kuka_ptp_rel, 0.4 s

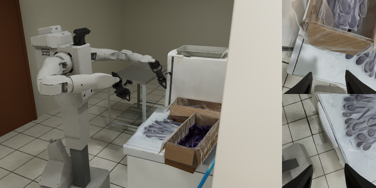R joints -87 -63 93 122 -80 -53 6, 506 -103 263, 24 48 -84, 89 -46 -1, 46. L joints 75 58 -77 -93 139 36 -59, 707 299 245, 46 -6 -89, 18 -97 16, 47. Torso joints -168. Base. Head 0 29. Camera 1104 -1681 917, -28 90 -34, 96 30 0

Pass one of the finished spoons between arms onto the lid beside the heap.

R: GRIP(45.8)
L: GRIP(46.4)
SET_base({forward 17.0, left -10.6, turn_left 0.52})
